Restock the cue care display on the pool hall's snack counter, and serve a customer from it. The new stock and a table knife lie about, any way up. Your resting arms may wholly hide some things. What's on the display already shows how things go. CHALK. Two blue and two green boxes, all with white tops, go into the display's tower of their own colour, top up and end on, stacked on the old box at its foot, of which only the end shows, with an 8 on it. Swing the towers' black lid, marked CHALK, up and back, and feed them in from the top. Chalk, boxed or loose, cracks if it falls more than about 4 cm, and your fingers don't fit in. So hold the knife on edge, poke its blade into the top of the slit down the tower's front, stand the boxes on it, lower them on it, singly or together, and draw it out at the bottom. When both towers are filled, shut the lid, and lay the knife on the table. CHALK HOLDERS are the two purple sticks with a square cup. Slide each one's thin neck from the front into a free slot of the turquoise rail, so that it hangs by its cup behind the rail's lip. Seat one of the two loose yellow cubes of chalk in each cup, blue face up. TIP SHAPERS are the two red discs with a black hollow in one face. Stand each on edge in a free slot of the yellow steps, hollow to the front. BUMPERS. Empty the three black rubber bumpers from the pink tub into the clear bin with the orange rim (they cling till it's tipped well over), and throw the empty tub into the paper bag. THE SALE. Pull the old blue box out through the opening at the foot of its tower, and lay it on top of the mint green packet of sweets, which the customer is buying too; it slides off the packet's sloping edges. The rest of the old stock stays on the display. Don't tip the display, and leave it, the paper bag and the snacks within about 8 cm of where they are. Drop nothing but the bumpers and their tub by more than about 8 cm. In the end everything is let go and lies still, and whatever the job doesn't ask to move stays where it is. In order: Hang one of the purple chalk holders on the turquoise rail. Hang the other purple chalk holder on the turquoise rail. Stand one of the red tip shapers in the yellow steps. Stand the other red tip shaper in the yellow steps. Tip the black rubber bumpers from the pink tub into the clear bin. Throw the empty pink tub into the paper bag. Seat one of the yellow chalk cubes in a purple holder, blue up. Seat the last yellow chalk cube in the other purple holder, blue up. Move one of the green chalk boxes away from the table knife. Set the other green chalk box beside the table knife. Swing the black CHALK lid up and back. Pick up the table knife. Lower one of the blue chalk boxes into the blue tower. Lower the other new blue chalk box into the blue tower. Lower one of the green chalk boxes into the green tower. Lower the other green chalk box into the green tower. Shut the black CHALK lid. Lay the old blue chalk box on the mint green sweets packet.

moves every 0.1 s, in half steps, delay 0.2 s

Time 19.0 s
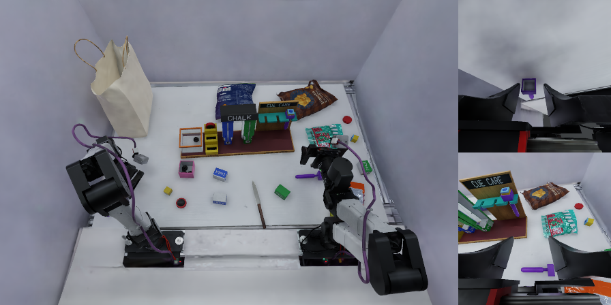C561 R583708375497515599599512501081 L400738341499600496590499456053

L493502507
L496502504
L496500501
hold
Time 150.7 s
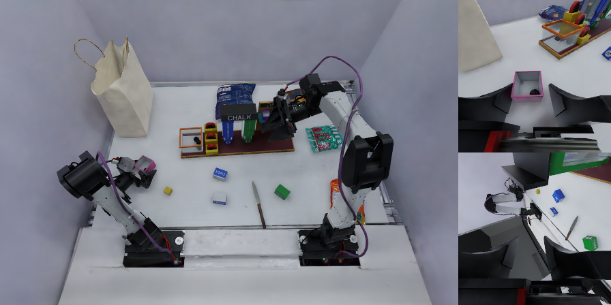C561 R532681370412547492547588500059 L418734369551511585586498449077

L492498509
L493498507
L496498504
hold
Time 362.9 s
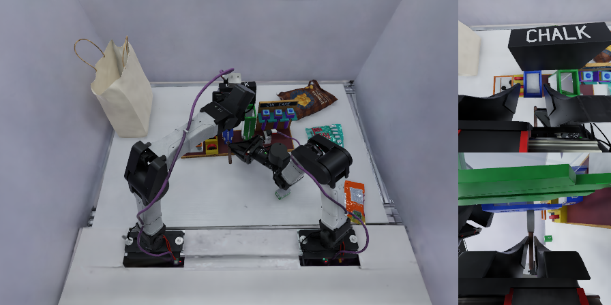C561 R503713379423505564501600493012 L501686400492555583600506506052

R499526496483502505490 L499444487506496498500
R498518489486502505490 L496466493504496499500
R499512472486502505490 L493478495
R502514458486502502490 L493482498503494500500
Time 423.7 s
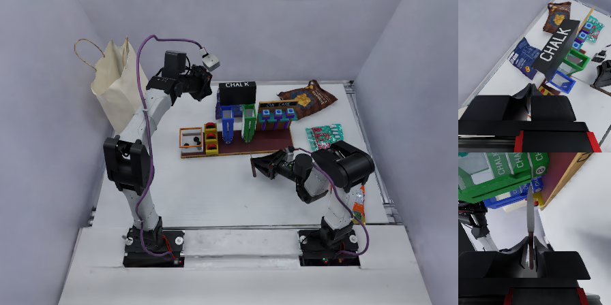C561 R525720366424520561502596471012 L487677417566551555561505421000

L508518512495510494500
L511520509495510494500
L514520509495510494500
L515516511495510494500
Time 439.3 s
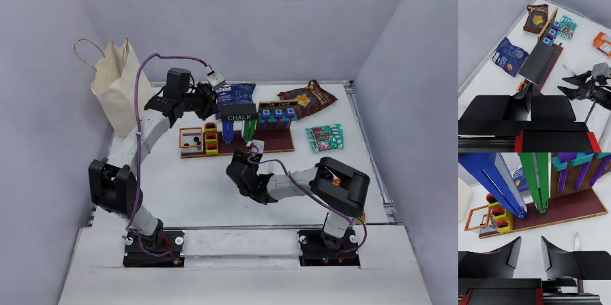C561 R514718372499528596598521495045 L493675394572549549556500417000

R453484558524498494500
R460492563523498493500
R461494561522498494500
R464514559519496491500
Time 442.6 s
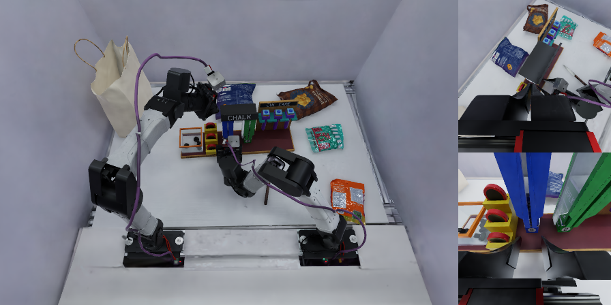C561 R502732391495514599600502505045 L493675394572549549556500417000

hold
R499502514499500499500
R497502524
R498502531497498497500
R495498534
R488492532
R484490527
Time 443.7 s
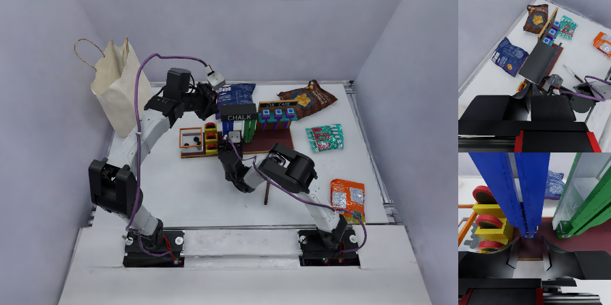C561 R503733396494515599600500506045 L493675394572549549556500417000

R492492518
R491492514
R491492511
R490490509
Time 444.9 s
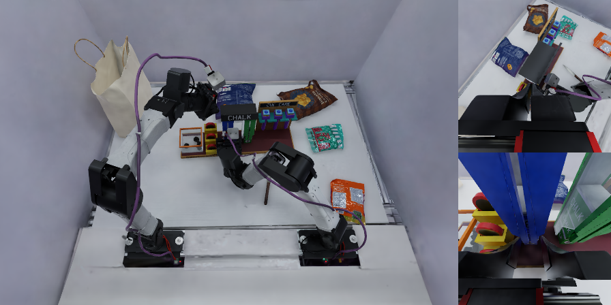C561 R502732399495515599600500505037 L493675394572549549556500417000

R500498500501500501487
R500498500501500501487
R500498500501500501487
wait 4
R500508500
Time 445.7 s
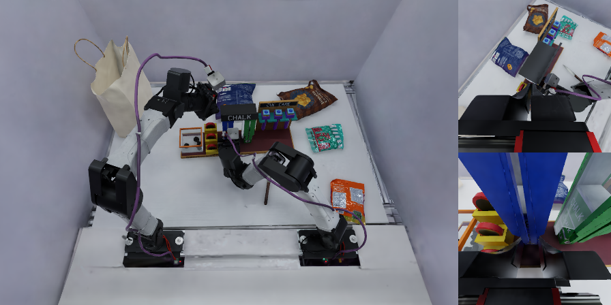C561 R502732399495515599600500505032 L493675394572549549556500417000

R500518500
R499520493
R498524486
R500524476
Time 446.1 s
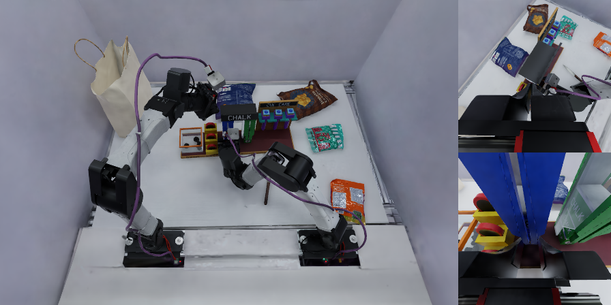C561 R502732399495513599600502505032 L493675394572549549556500417000

R502522469
R508524458
R507524445495502497490
R508524434493502495490
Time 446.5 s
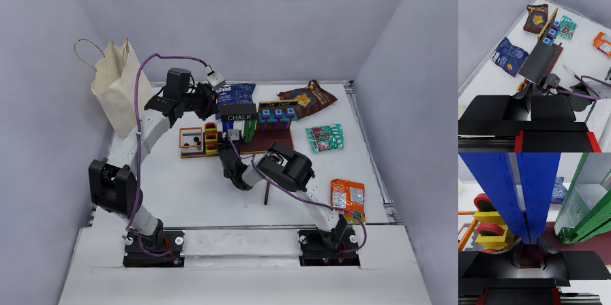C561 R502732399495512599600503505032 L493675394572549549556500417000

R508526428491502492490
R509526438489500491490
R510524443489500488490
R510524448489500488490
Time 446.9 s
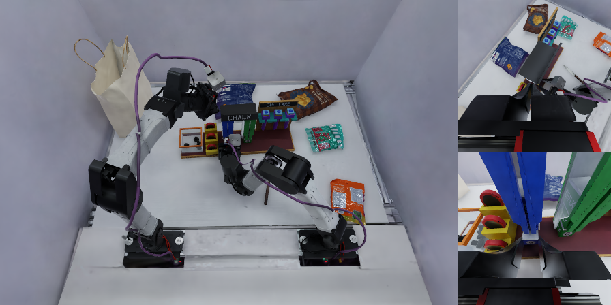C561 R502732394496510599600505504032 L493675394572549549556500417000

R512524447489500488490
R510522451489500488490
R508514452489498488490
R507504451491498490490
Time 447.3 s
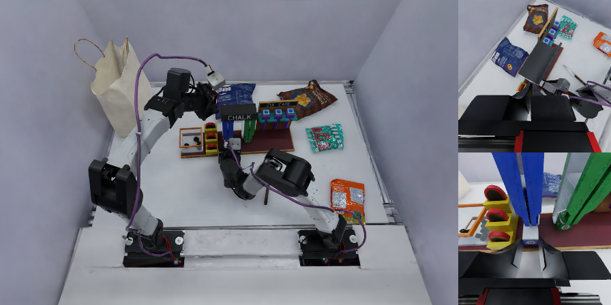C561 R502732389496510599600505504032 L493675394572549549556500417000

R507504456491498490490
R506504465492498491490
R507504475493500493490
R508504479493500493490
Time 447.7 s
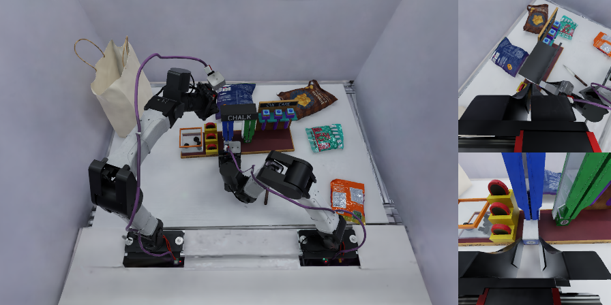C561 R502732385494512599600503505032 L493675394572549549556500417000

R508504479493500493490
R508504479493500493490
R508504482495500494490
R505502490
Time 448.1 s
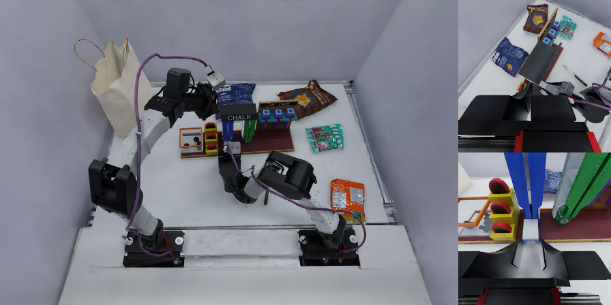C561 R502732384494513599600502506032 L493675394572549549556500417000

R504502496
hold
hold
hold
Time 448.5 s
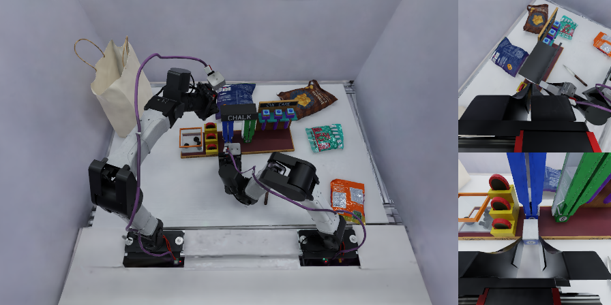C561 R503732383494515599600501506032 L493675394572549549556500417000

R501484501501502501490
R501466501
R514446498505504509490
R522426494509506516490
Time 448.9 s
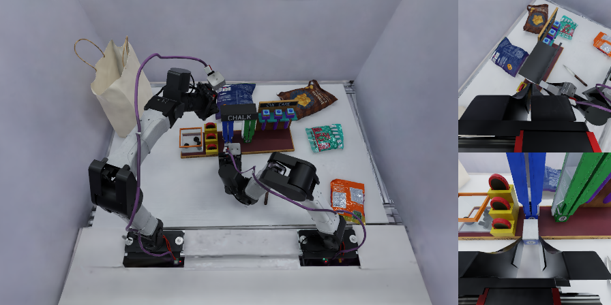C561 R503732383494515599600500506032 L493675394572549549556500417000

R543422491513510523490
R557426492514512525490
R571442493513516523490
R578450495511518522490
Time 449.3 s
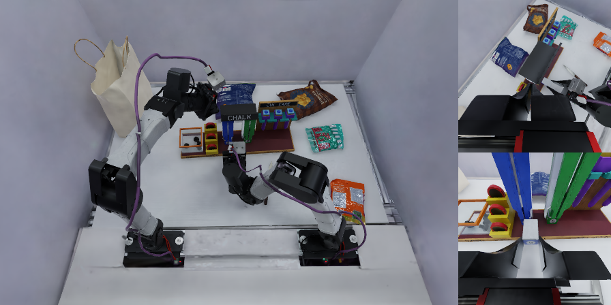C561 R510725380497514599600501502032 L493675394572549549556500417000

R568454501511516522490
R572464506510518518490
R579472510508520515490
R580482512506522510490
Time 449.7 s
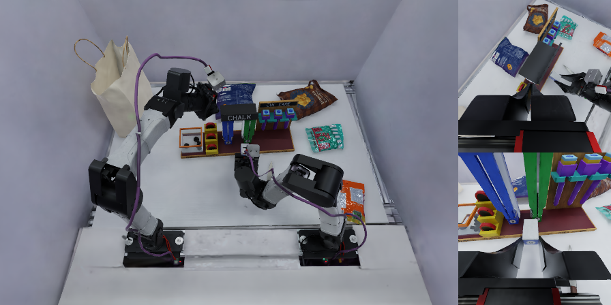C561 R521722376503513599600504497032 L493675394572549549556500417000

R584484513505524509490
R585486518504526507490
R584488519502526506490
R588486526502528506490
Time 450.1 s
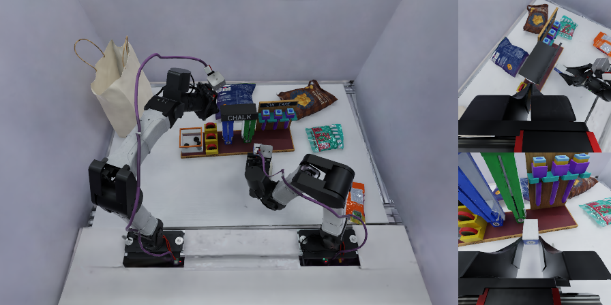C561 R534722376513513598599502487032 L493675394572549549556500417000

R589486531504530504490
R583488530504530504490
R583484536505532506490
R583480539507534507490
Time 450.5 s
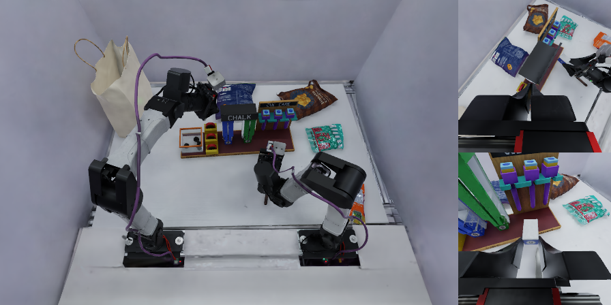C561 R548722379527514595596502473032 L493675394572549549556500417000

R578476540509534508490
R578470546511536509490
R573464552511536509490
R569458556512534511490
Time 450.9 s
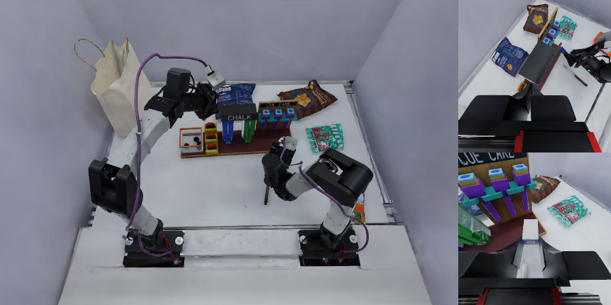C561 R559721382540513591591502460032 L493675394572549549556500417000

R570454561515536511490
R573458558515536511490
R573464555512534508490
R578474551510534505490
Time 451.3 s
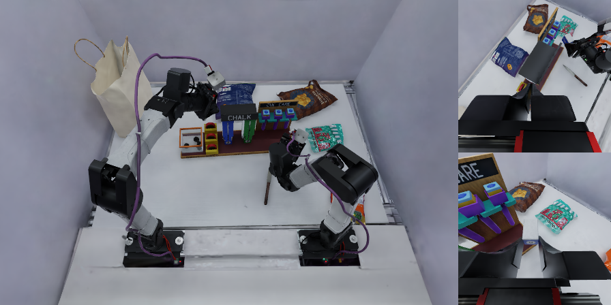C561 R572717389557512582582505443032 L493675394572549549556500417000

R582484547505534503490
R580492544504532502490
R584502543501532501490
R587506540500532500490
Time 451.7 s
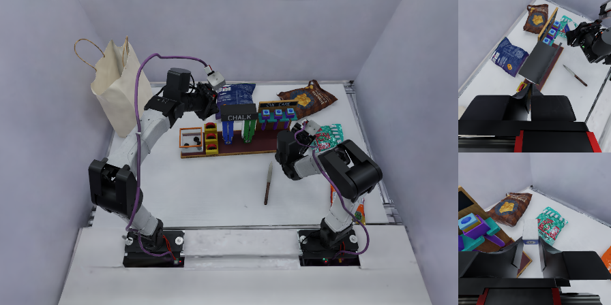C561 R585714394569511571571508430032 L493675394572549549556500417000

R580506536500530500490
R583506536503530500490
R583506536503530500490
R566506532503524500490
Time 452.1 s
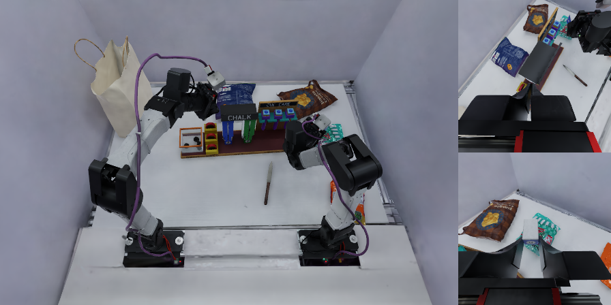C561 R597715398579511560559506420032 L493675394572549549556500417000

R555514532506522500490
R542520529507518502490
R530526527508512500490
R523526525511510503490
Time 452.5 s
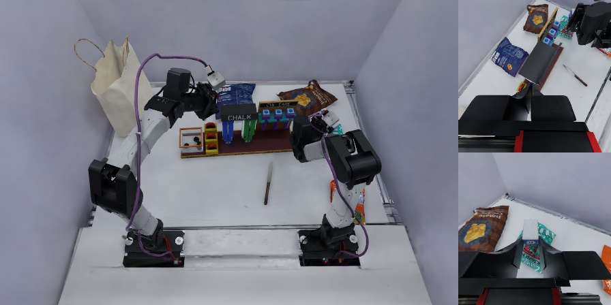C561 R605717400585512551551505414032 L493675394572549549556500417000

R515522516510506502490
R511518512507502502490
R511516509506502500490
R511516506504502502490
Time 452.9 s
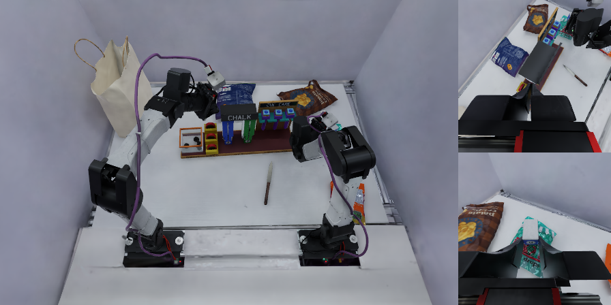C561 R607722401586512549549503413032 L493675394572549549556500417000

R511522503500500500490
R511526501497500500490
R510530499
R511530501496498501490
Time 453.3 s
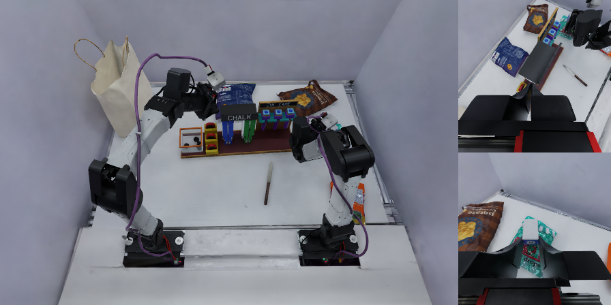C561 R607723400586513549549503413032 L493675394572549549556500417000

R510524502
R508518506
R508514509
R509514510
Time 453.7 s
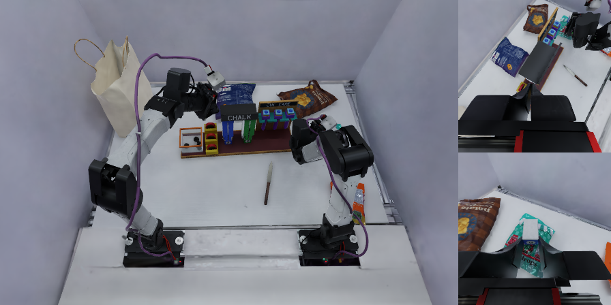C561 R607725399586513549549500413032 L493675394572549549556500417000

R509514510
R509514510
R506510510
R502504509
R500496508
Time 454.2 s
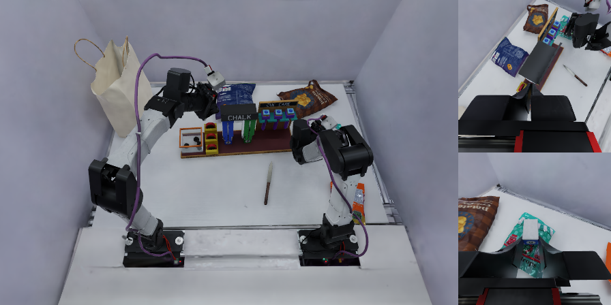C561 R608728399586514549549499413032 L493675394572549549556500417000

R498494507
R500496506
R500496503
hold
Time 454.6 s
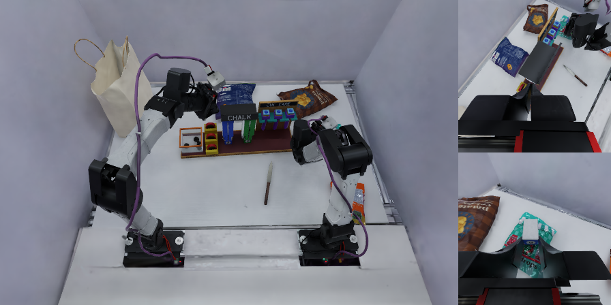C561 R608727400586514550550502413032 L493675394572549549556500417000

hold
R501498501499502499516
R501498501499502499516
R500498503500502500514
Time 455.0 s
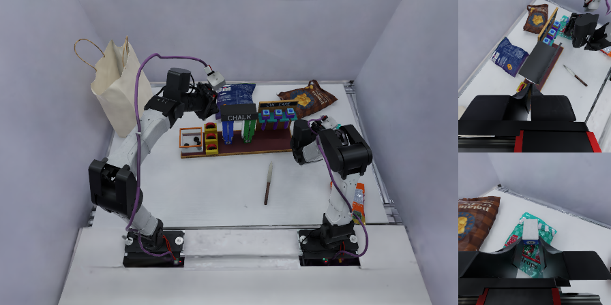C561 R608727400586514550550501413032 L493675394572549549556500417000

hold
hold
R502502496
R502504496
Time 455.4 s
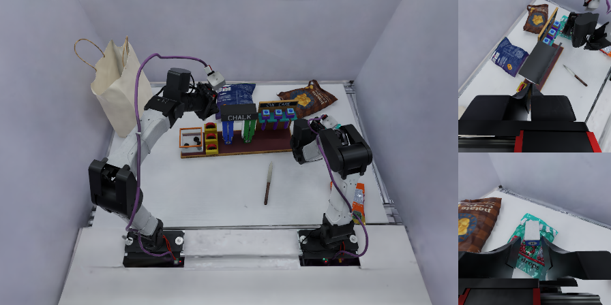C561 R608727401586514550550502413047 L493675394572549549556500417000

R502502496
hold
hold
hold
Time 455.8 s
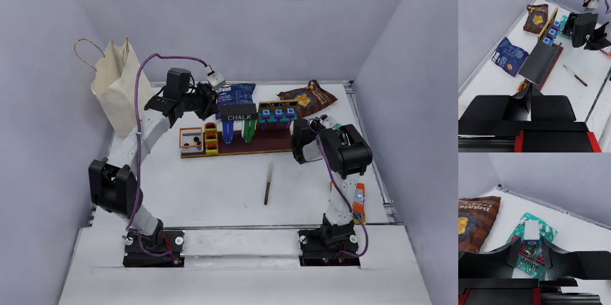C561 R608727400586514549550501413047 L493675394572549549556500417000

hold
hold
R483482481496502498500
R463466461490502498500
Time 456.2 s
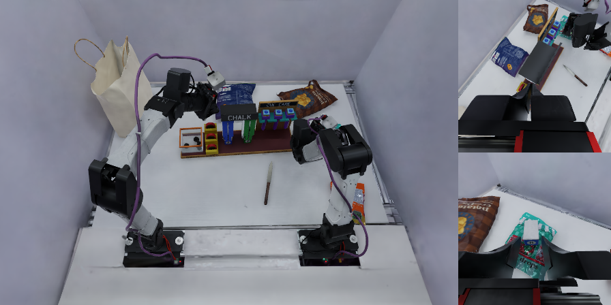C561 R608727400586514549549501413047 L493675394572549549556500417000

R447438464496500498500
R433408476507496502500
R452426489510496502500
R475458490
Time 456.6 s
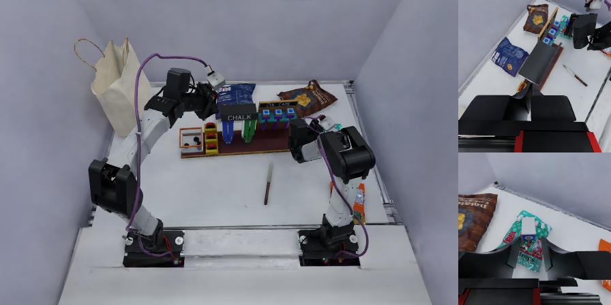C561 R603722397586515548549499413047 L493675394572549549556500417000

R492488488
R495498488
R493494493
R493492495
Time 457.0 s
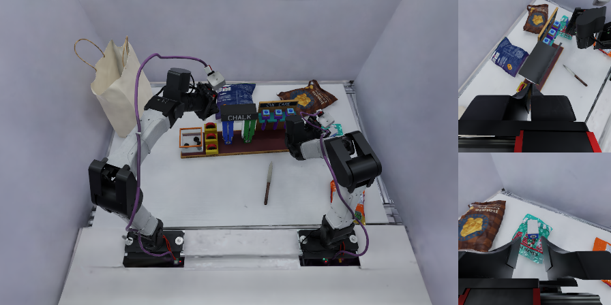C561 R601717396586515549549501413047 L493675394572549549556500417000

R493492495
R495492497
R496492498
R500496497
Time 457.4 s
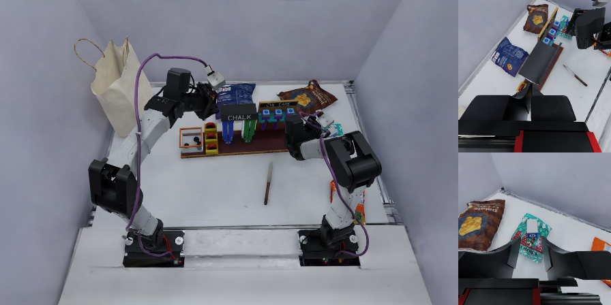C561 R600717396586514549549500413047 L493675394572549549556500417000

hold
R500504497
R500504497
R500504497
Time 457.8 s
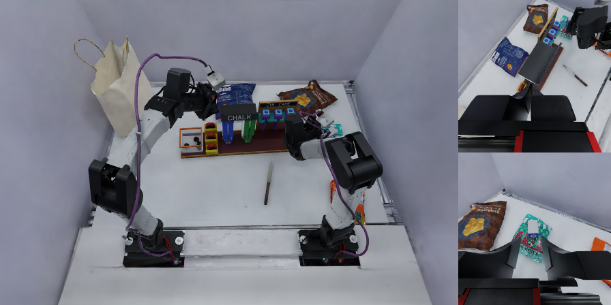C561 R600716396586514549549501413047 L493675394572549549556500417000

R500504497
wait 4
L481484488497502503540
L460470474494504502540
L446448476499502501540
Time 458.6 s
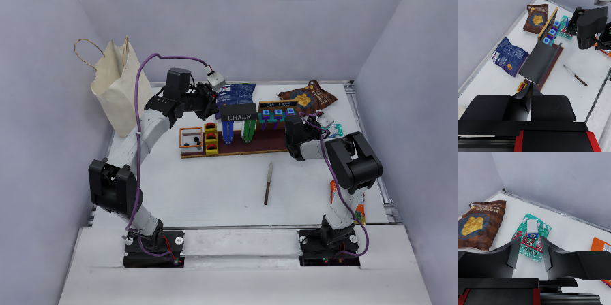C561 R600716395586514549549501413047 L493676394572549549556500417007

L440420487506500498540
L460422488510502496539
L481436485510504496525
L495462483507506496500
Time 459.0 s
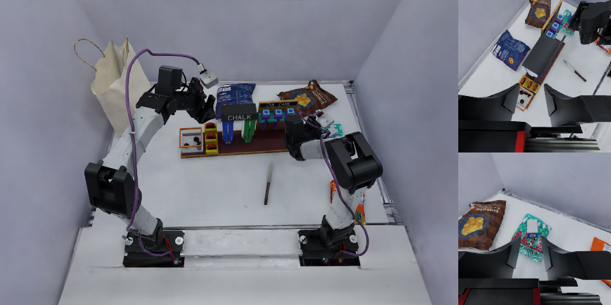C561 R600716395586514549549501413047 L485671393570552550558499419077

L499474484504506496500
L501472489504506496500
L501474489504506496500
L498474491506504498500
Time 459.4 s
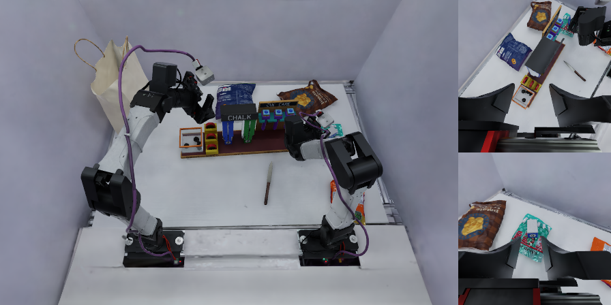C561 R600716395586514549550501413047 L484670392570551549558499418080

L499476496506502498500
L497480500
L499490501
hold
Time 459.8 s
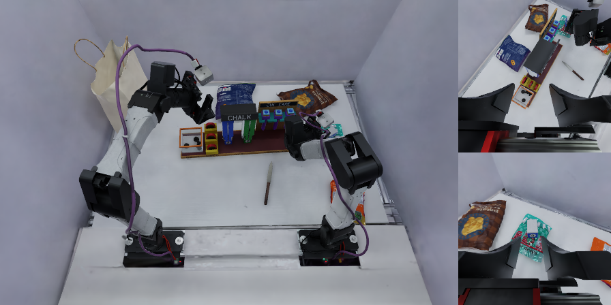C561 R600716395586514549550501413047 L484666391572549549556501417080

L500506503
L500506503
L500506503
L500506503
L500506503
L500506503
L500506503
L500506503
L500506503
L500506503
L500506503
L500506503
L500506503
L501504501
L501504501
L500504503
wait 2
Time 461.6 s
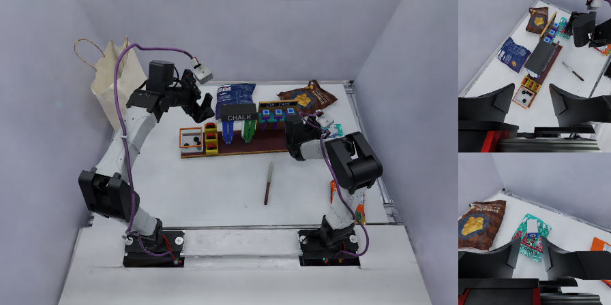C561 R600716395586514549550501413047 L484666391572549549556501417080

hold
hold
hold
hold
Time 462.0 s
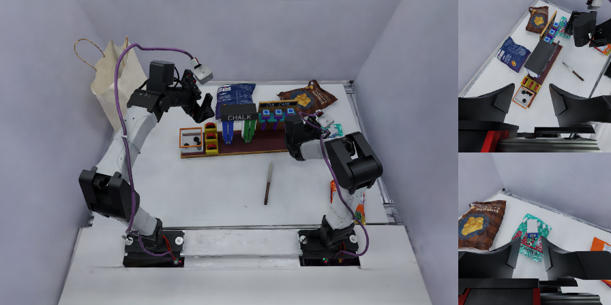C561 R600716395586514549550501413047 L484666391572549549556500417080

done
